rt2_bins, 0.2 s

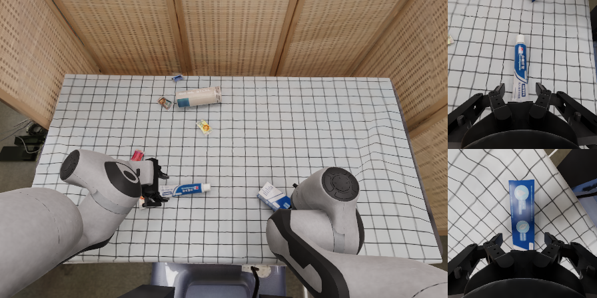R 379 -218 81, 0 0 -100, -80 59 0, 85. L 413 194 58, 7 -42 -90, -98 -17 0, 64. Camera 255 -5 857, 36 2 -93, 8 -100 1

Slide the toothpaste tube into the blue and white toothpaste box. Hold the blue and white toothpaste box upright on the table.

0 128 128 128 128 128 128 0 128 128 128 128 128 128 63
